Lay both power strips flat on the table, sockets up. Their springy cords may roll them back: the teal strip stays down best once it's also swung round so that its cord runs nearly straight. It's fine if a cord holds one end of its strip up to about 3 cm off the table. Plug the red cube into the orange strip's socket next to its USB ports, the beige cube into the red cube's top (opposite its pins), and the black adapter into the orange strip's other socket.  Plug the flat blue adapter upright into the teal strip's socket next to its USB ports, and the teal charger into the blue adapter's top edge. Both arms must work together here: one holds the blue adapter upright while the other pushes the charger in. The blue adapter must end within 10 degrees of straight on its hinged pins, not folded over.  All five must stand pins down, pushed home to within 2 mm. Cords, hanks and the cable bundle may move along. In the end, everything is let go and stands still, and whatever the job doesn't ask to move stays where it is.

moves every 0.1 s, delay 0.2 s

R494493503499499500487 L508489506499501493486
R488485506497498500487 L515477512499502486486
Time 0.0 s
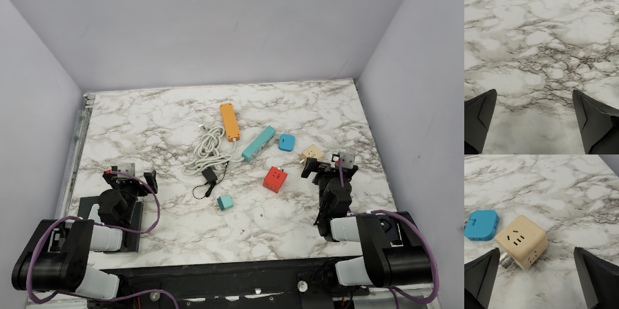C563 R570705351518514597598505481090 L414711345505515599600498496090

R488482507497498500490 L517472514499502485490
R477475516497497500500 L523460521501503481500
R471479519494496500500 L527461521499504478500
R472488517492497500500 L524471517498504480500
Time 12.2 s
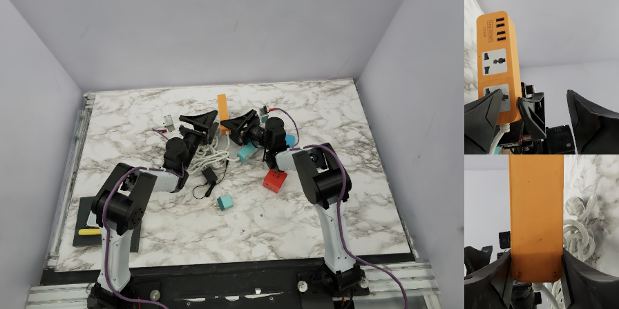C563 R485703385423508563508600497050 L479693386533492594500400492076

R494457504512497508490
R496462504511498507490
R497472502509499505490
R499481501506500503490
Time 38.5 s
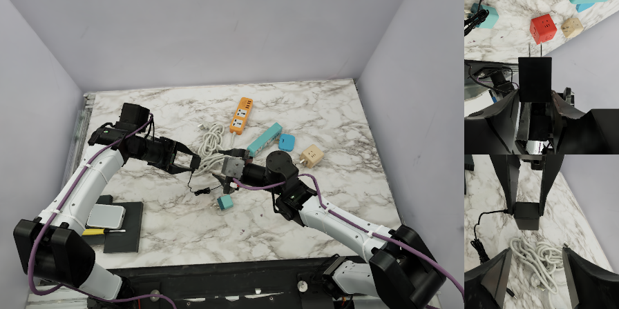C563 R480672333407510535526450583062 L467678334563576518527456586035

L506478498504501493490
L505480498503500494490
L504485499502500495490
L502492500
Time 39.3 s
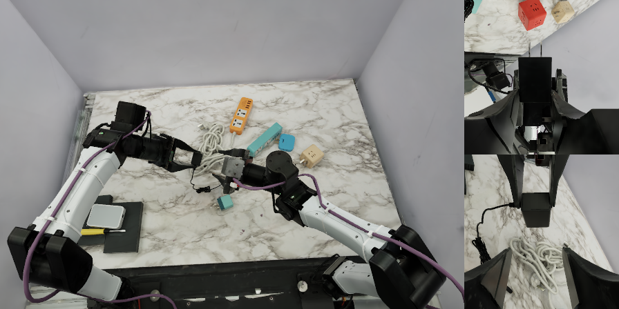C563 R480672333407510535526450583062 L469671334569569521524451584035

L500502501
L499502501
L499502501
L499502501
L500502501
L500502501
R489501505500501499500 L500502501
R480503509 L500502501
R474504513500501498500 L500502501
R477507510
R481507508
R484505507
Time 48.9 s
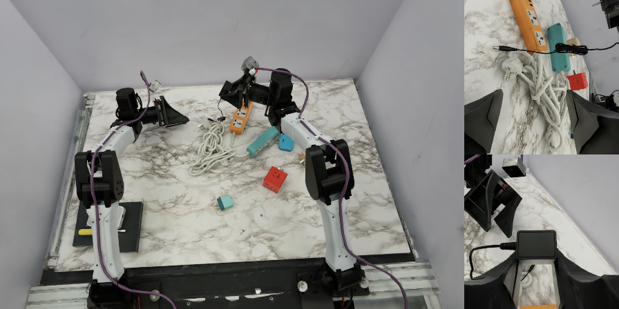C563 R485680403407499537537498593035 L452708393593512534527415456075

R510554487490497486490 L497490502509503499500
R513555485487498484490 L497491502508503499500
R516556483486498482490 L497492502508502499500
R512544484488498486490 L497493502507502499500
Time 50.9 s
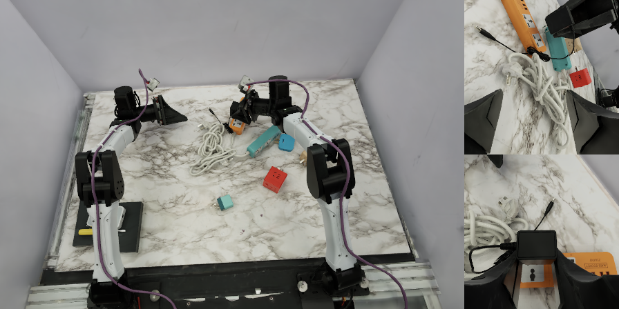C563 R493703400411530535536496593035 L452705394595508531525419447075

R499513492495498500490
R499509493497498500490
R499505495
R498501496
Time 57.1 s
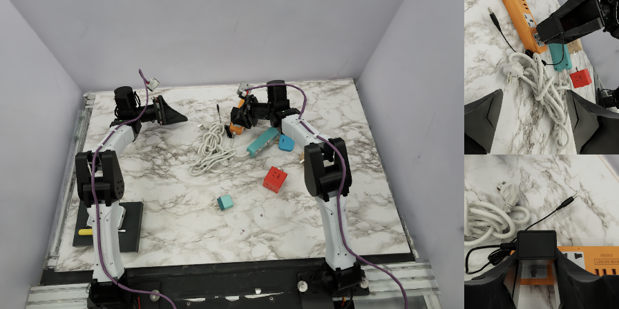C563 R493710399412534532533497594035 L452706394594509532525419447075

R501515494496500499490
R501514494495500499490
R502514494495500498490
R502514494494501498490
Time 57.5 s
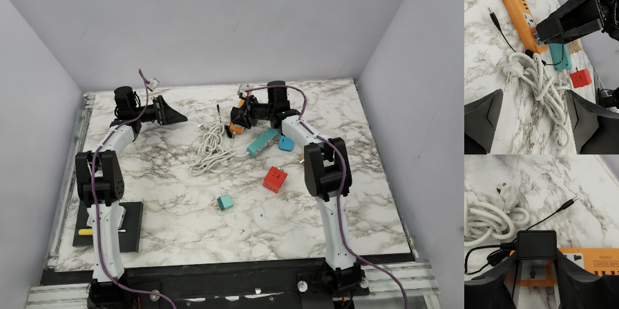C563 R493710399411532532532495594035 L452706394594509532525419447075

R502514494494501498490
R502513494494501498490
R501513494495501498490
R501512495495501498490
R501512495495500499490
R501512494495500499490
R501512494495500499490
R501511495495501499490
R501512495495501499490
R501512495495501499490
R501511495495500499490
R501511494495500499490
R501511495495500499490
R500497498498500500490
R500483501502499501490
R500477501
R500472501
R500472498498501500490
R500472496495501499490
R500473496496501499490
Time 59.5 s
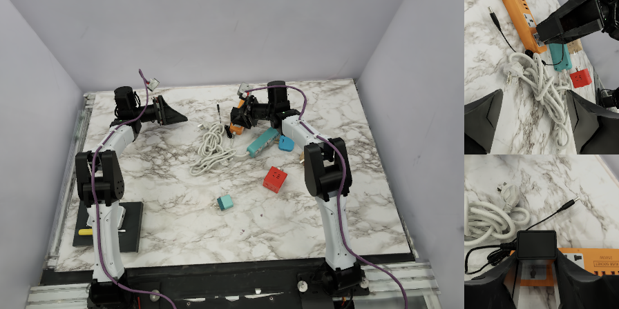C563 R493710399411533532532495595035 L452706394594509532525419447075

R499473498
R498472501
R498472502
R498472502503501501490
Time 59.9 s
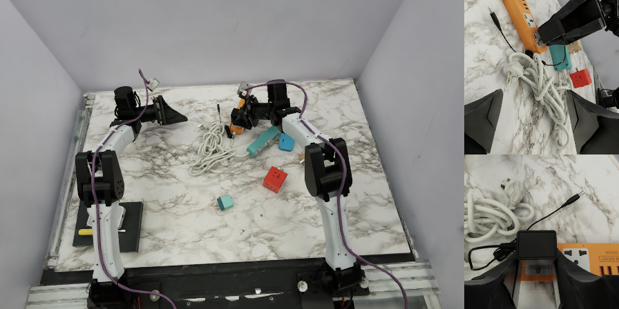C563 R494710397412537530532500595035 L452706394594509532525419447075

R498472503503501502490
R497473503504501502490
R496474505505500502490
R496474506506500503490
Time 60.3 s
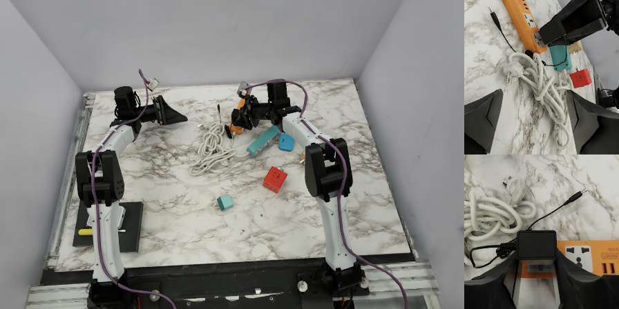C563 R494710396413539529533502594035 L452706394594509532525419447075

R496474506506500503490
R496475507507500503490
R496475507507499503490
R496476507508499503490
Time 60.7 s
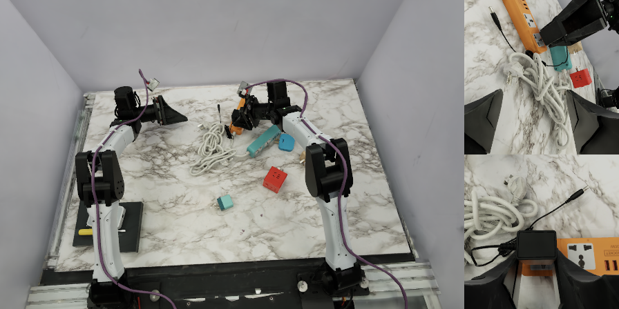C563 R495710396413540529534505594035 L452706394594509532525419447075

R497476508508499503490
R497477508508499502490
R498481508508499502490
R498488506506499502490
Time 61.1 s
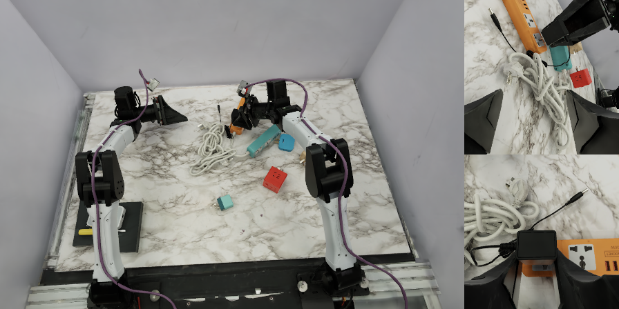C563 R494708396413539530534505594035 L452706394594509532525419447075

R499496503503499501490
R499502500
R499504498
R500504498
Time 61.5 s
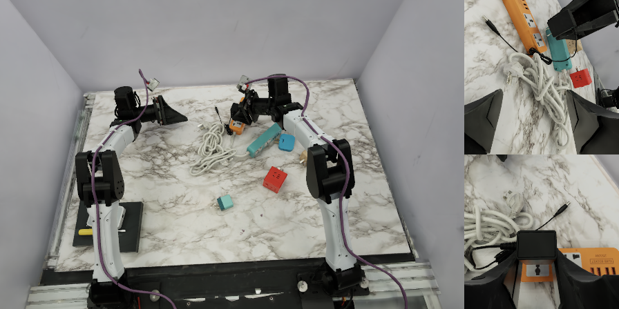C563 R494703398412536532534499594035 L452706394594509532525419447075

R500504498
R500504498
R500504499
R500505499
R500504499
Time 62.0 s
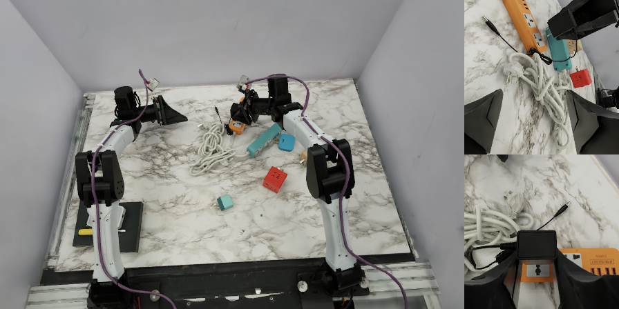C563 R493703398412535532534499594035 L452706394594509532525419447075

R500504499
R500504500
R500506500
R500508500
R500511500
R500514500
R500516500
R500519500
R500522499
R500525499
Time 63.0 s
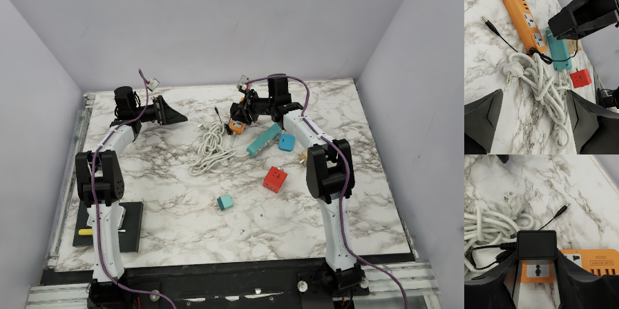C563 R493703398412535532534499594035 L452706394594509532525419447075

R500526497
R500527496497500499490
R501528496496500499490
R501528495496500499490
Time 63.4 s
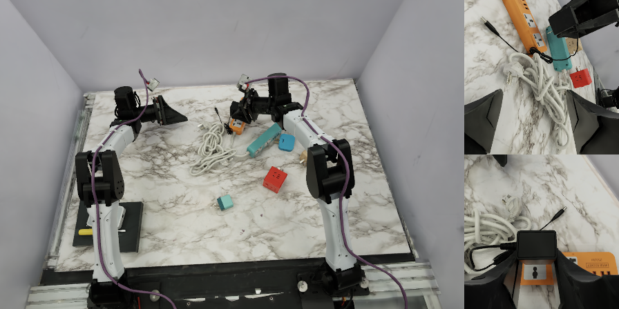C563 R493702399412533533534496594035 L452706394594509532525419447075

R501527495496500499490
R501527495495500499490
R501524496495500499490
R501516498497500499490
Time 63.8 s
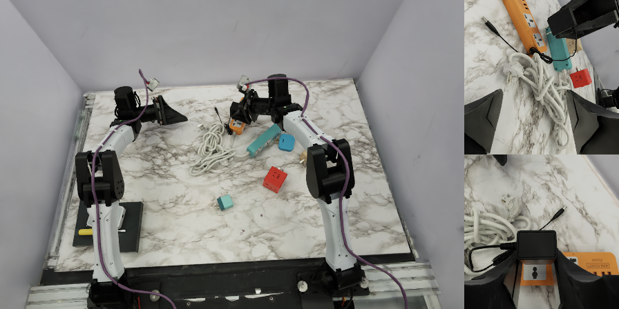C563 R493704399412533533533497594035 L452706394594509532525419447075

R500507498
hold
R500496501
R500494501
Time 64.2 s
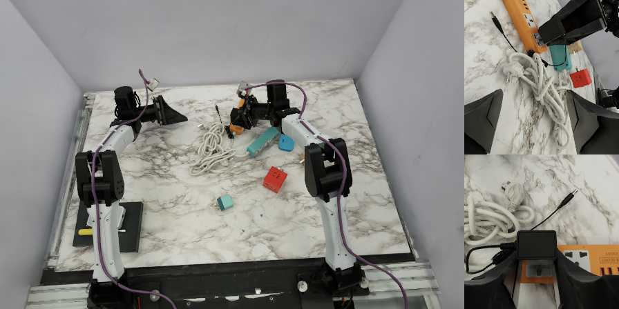C563 R493710397412536531533500594035 L452706394594509532525419447075

R500495501
R500495501
R500495501
R500495501
R500495501
R500495501
R500495501
R500498501
R500501501
R500502501
R500503500
R500504500
R500505499
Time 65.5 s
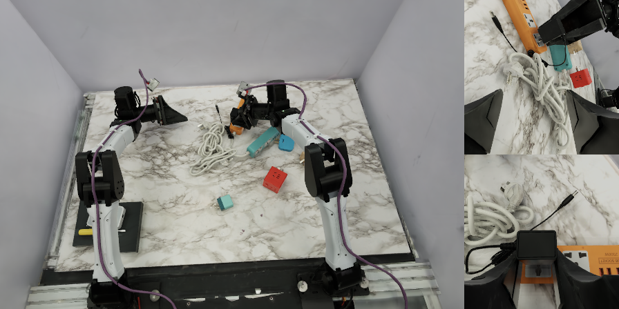C563 R493710398412535531533499594035 L452706394594509532525419447075

R500506499
R500507499
R501509498
R502511498
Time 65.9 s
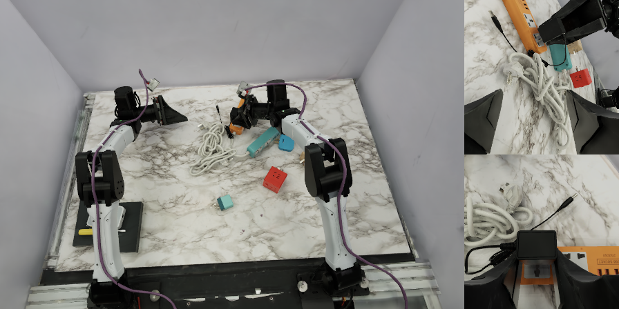C563 R493709398412535532533498594035 L452706394594509532525419447075

R502513498
R501514498
R501514499
R501515499
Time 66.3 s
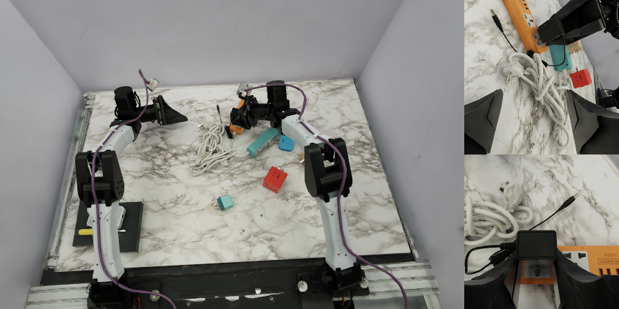C563 R493710398412535532533498594035 L452706394594509532525419447075

R501515499
R501515498
R502515498497501499490
R502516498497501499490
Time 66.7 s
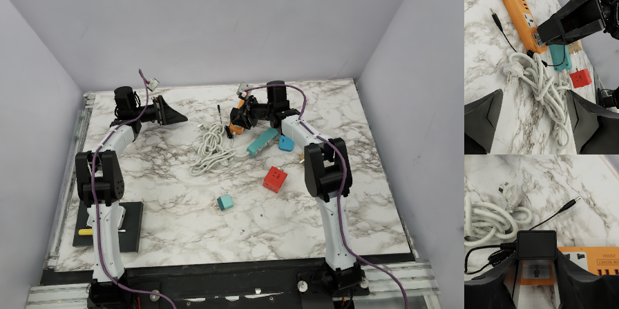C563 R493710398412534532533497594035 L452706394594509532525419447075

R502515498497500499490
R502515498497500499490
R502515498497501499490
R501514498497501499490
R502514498497501499490
R502514497496501499490
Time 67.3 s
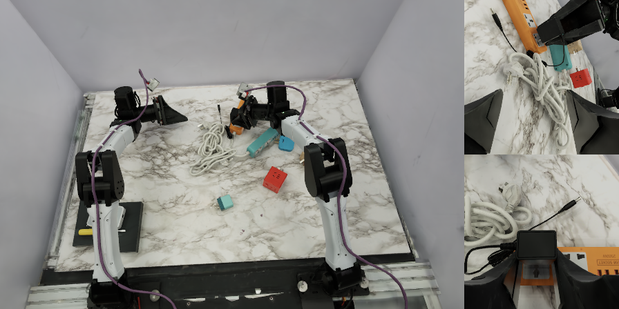C563 R493710398411533532533496594035 L452706394594509532525419447075

R502514497496501499490
R502513497495501499490
R502513497495501499490
R502513497495501498490
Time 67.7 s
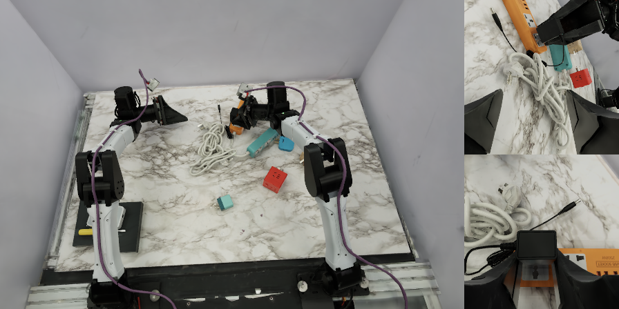C563 R493710398411532532533496594035 L452706394594509532525419447075

R503513497495501498490
R502512497495501498490
R503512497495501498490
R503512497495501498490
R502512497495501498490
R503512497495501498490
R503512497495501498490
R503512497495501498490
R503512497495501498490
R502512497495501498490
R501497499498501499490
R499483500501500500490
R499478500
R499472500
R500473499498501499490
R501473497496502498490
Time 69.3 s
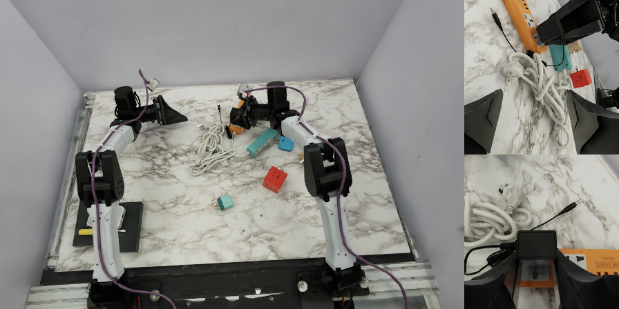C563 R493710398411532532532496595035 L452706394594509532525419447075

R501473498498501499490
R498465504503500501490
R497463506506500502490
R496463506507500502490
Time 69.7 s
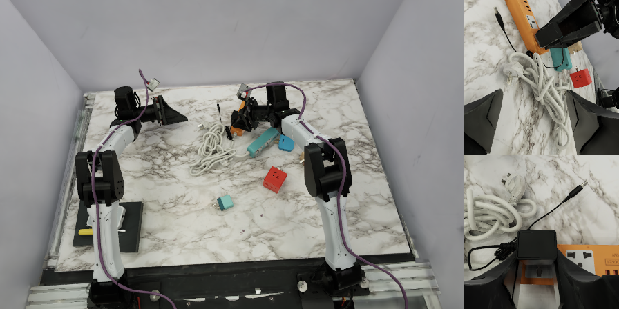C563 R494713396413538530534503594035 L452706394594509532525419447075

R496463507507499502490
R496463507507499502490
R496464507508499503490
R496466507509499503490
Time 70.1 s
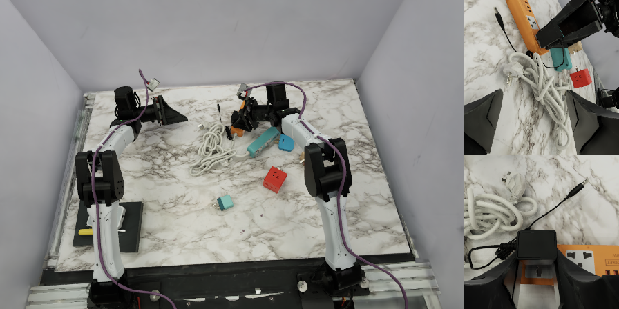C563 R494712396413540530534505594035 L452706394594509532525419447075

R496470506508499503490
R496471506508499503490
R496472506508499503490
R496477505507499502490
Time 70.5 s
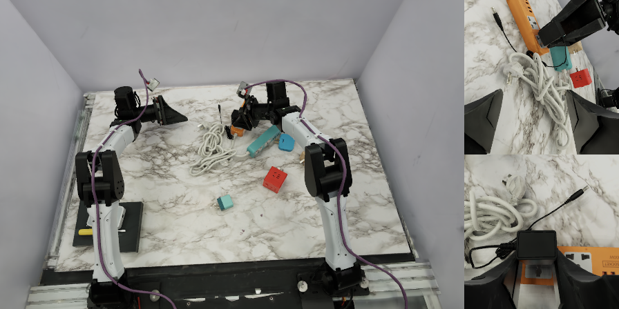C563 R494711396413540530534505594035 L452706394594509532525419447075

R497486503504499502490
R498497500
R499505498
R500508497
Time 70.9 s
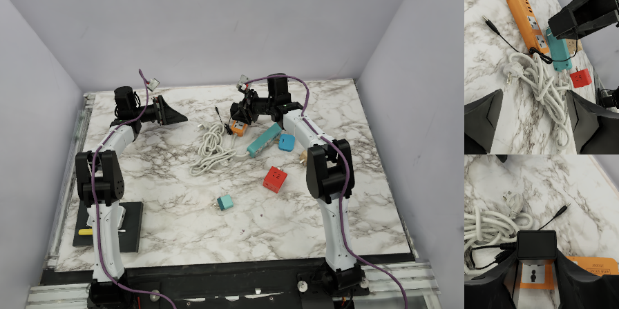C563 R493702398412535533534498594035 L452706394594509532525419447075

R500508497
R500508497
R501508498
R501508498
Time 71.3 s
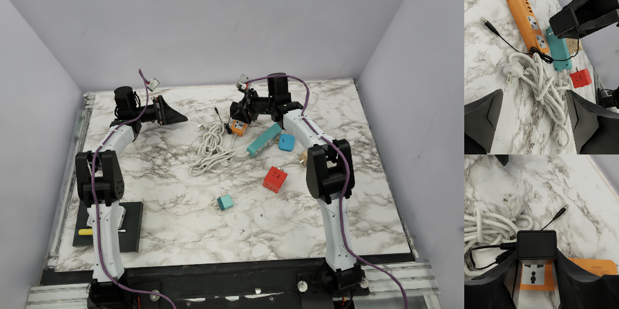C563 R493702398412535532534498594035 L452706394594509532525419447075

R501508498
R501508498
R501508499
R503508499499501500490
R505507499499502500490
R506511498
R506510498500503500490
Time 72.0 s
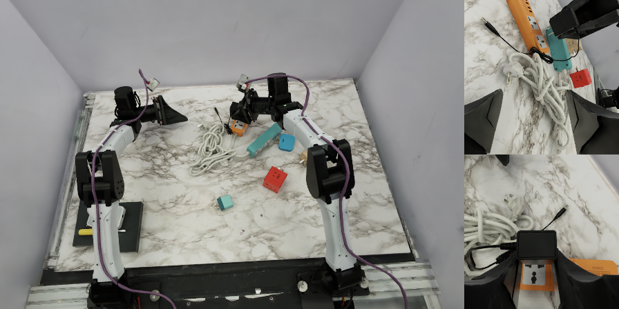C563 R493702398412535532533498594035 L452706394594509532525419447075

R506507499501504500490
R507505500502504500490
R507498503503504500490
R507494505504504500490
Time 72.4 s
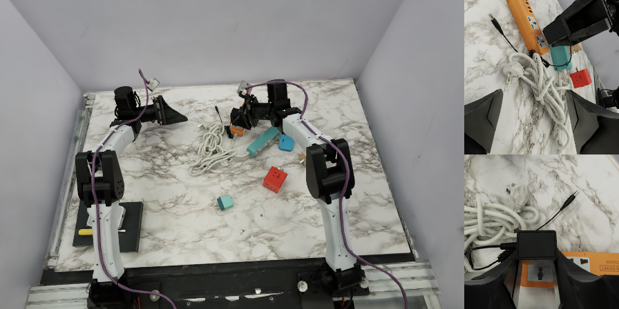C563 R493709395412536531534503594035 L452706394594509532525419447075

R507494505504505499490
R508496504503505499490
R508495504503505499490
R508495504502505498490
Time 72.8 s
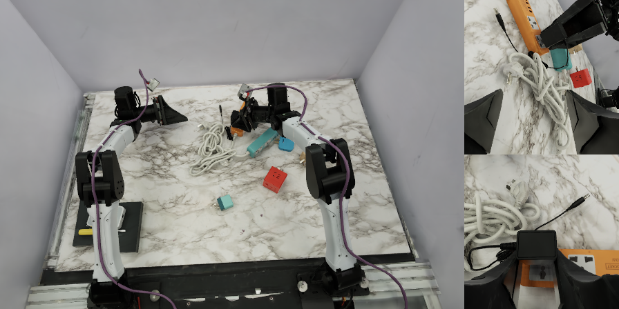C563 R493710395412535532534502594035 L452706394594509532525419447075

R508495504502505498490
R508495504501504498490
R508495504501504498490
R508495505501504498490
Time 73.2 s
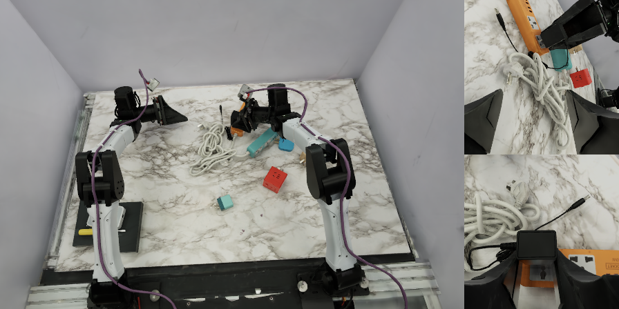C563 R493710395412534532535501594035 L452706394594509532525419447075

R507496504501504498490
R505496503501503498490
R503496501
R502497501
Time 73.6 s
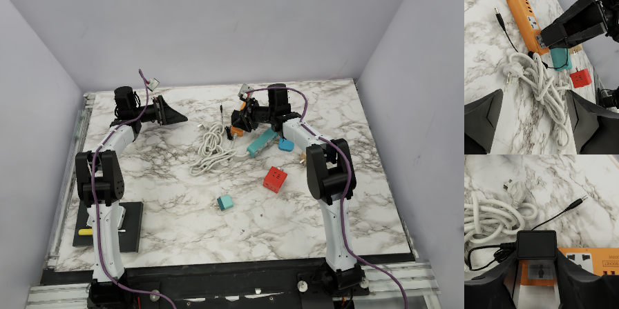C563 R494710395413535534537500593035 L452706394594509532525419447075

hold
hold
hold
hold
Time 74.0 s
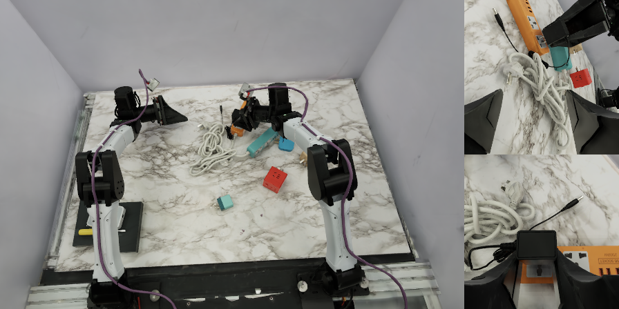C563 R495709396414536536538500592035 L452706394594509532525419447075

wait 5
R499501501
hold
R499501501
R499502502
R499503501
R499504502
R499504502
R499505502
R499506502
R499507502
R499507502
R499508502
R500510501
R500512501
R500514502
R500516501
R500518501
R500520500
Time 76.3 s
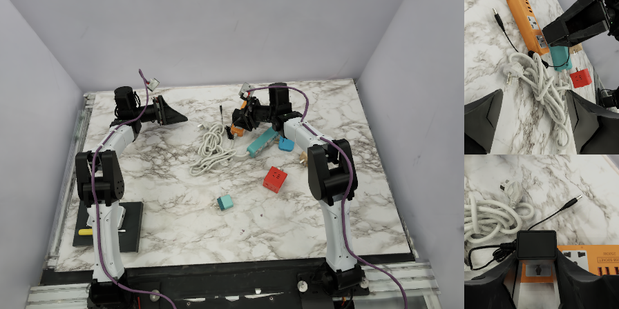C563 R495709396414535536538499592035 L452706394594509532525419447075

R500521499
R500522499
R500522498
R500523498
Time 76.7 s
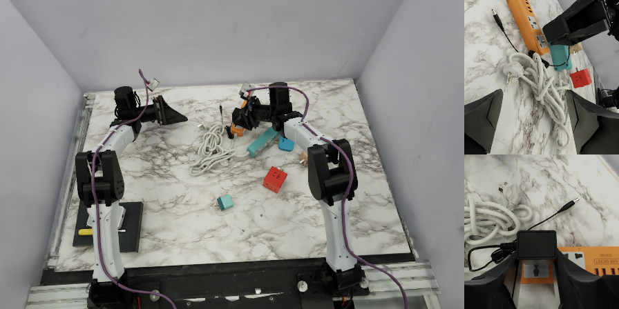C563 R495708397414534537539498592035 L452706394594509532525419447075

R500522498
R500522498
R500521497
R500514497
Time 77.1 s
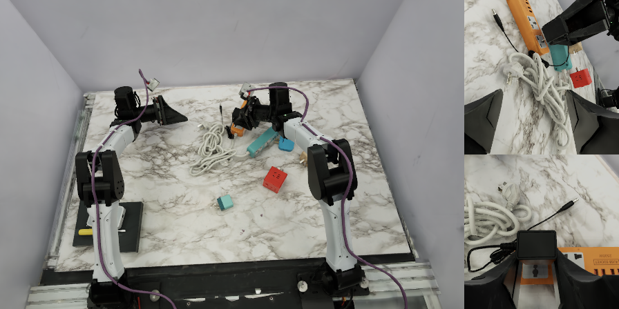C563 R495709397414534537538498592035 L452706394594509532525419447075

R500513496
R501513496497501499490
R501513496496501499490
R502512496496502498490
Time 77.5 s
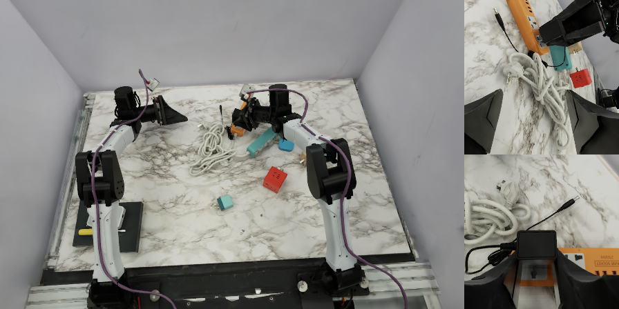C563 R495710397413533537537496593035 L452706394594509532525419447075

R502512496495502498490
R503512496495502498490
R504512497495502498490
R503512497495502498490
R502511496495502498490
R502511496495502498490
R503511497496502498490
R503510497496502498490
R503510497496502498490
R503510497496502498490
R503510497496502498490
R503510497496502498490
R503510497496502498490
R503510497496502498490
R503510497496502498490
R503510497496502498490
R503508496496502498490
R503506496496502498490
R503505495496502498490
R503503494496502498490
R503503493496502498490
R503502493496502498490
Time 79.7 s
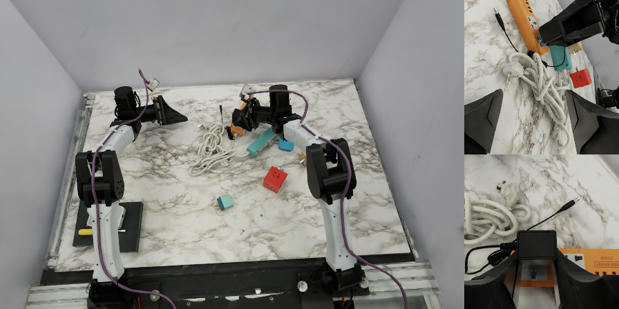C563 R495710397412532537537496593035 L452706394594509532525419447075

R503502492496501498490
R503503492496501498490
R503503492496501499490
R502503491495501499490
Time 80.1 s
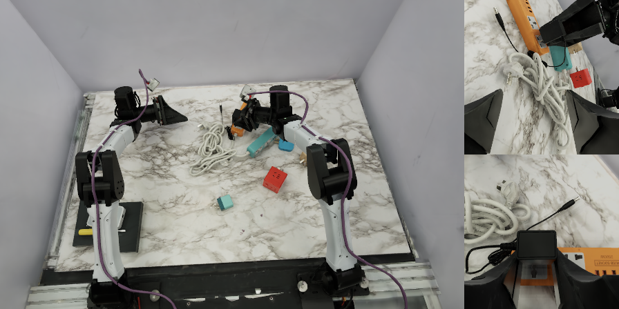C563 R495710397413532537538495593035 L452706394594509532525419447075

R502504492495501499490
R502505492495501499490
R502505492495501499490
R502505492495501499490
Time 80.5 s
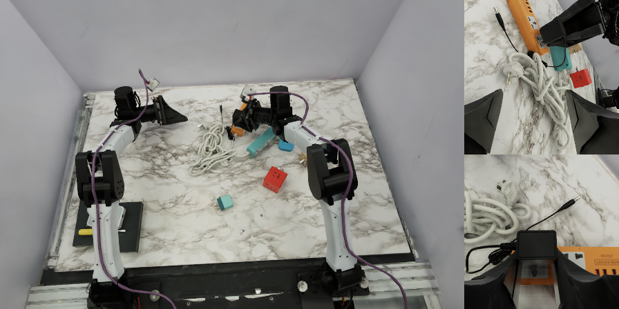C563 R495710397413531538538494592035 L452706394594509532525419447075

R502505492494501498490
R502505492494501498490
R502504493494501498490
R502504493494501498490
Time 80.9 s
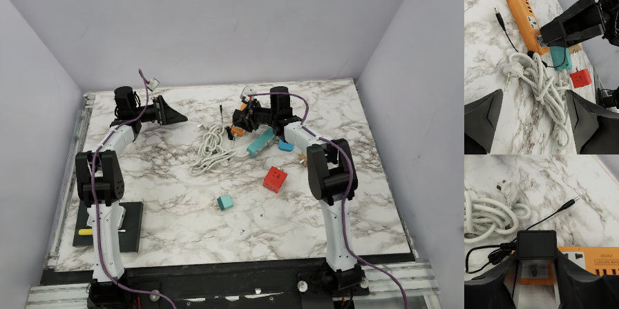C563 R495710396413531538538494592035 L452706394594509532525419447075

R502504493494501498490
R502505492494501498490
R502504493494501498490
R502504493494501498490
R502504493494501498490
R502504493494501498490
R502504493494501498490
R502504492494501498490
R501503491494501498490
R501502491494501498490
R501502490494501498490
R501501490494501498490
R500501489494501499490
R499501490494500499490
R499502490494500499490
R499501490494500499490
R498501490494500499490
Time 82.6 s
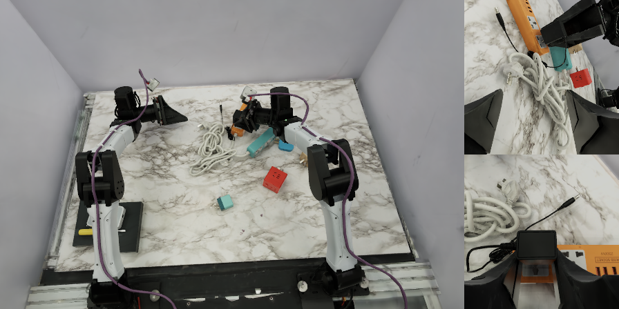C563 R496710396413531538538494592035 L452706394594509532525419447075

R499501490494500499490
R498501490494500499490
R498501491495500499490
R498501492495500499490
R498501492495499500490
